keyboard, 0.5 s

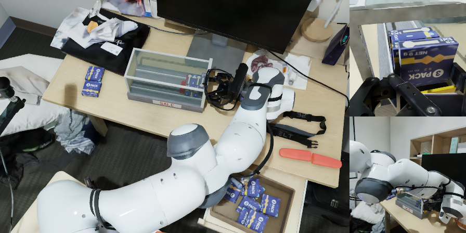R 115 1038 627, -87 33 37, 40 1 92, 70. Camera 1122, 0 90 43, 100 0 0

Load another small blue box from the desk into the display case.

> d1 f7 s4 x1
